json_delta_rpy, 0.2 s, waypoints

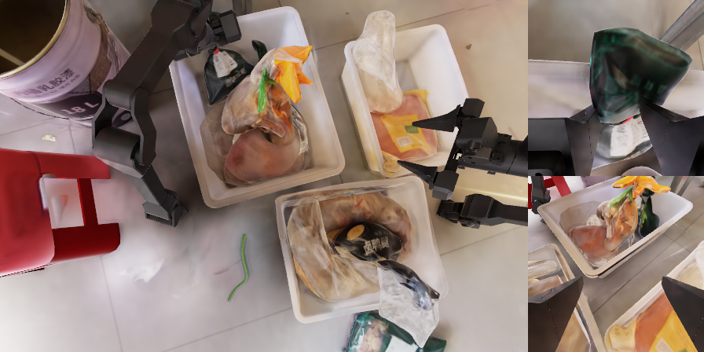R 152 -128 287, 32 69 -65, 91 -41 1, 86. L 480 329 141, 51 3 -86, 28 -95 14, 34. Camera 38 197 723, 11 -4 -99, 0 -100 4

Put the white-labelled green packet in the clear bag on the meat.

{"right": {"position": {"x": 0.0, "y": -0.2, "z": -0.1}}, "left": {"position": {"x": -4.4, "y": 2.6, "z": 9.0}, "rotation": {"roll": -0.3, "pitch": 0.1, "yaw": 0.4}, "grip": 0.00}}
